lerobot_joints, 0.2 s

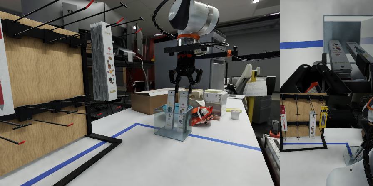R joints -17 -7 -18 -146 9 133 53, 364 -211 188, 1 18 -98, 100 -7 0, 53. Camera 191 398 267, 54 -83 -13, -84 -54 -2
{"j1.pos": -16.6, "j2.pos": -7.5, "j3.pos": -17.6, "j4.pos": -145.9, "j5.pos": 9.4, "j6.pos": 133.4, "j7.pos": 53.1, "grip.pos": 61}

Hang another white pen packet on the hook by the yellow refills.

{"j1.pos": -16.7, "j2.pos": -6.1, "j3.pos": -18.1, "j4.pos": -145.1, "j5.pos": 10.2, "j6.pos": 133.4, "j7.pos": 51.1, "grip.pos": 61}
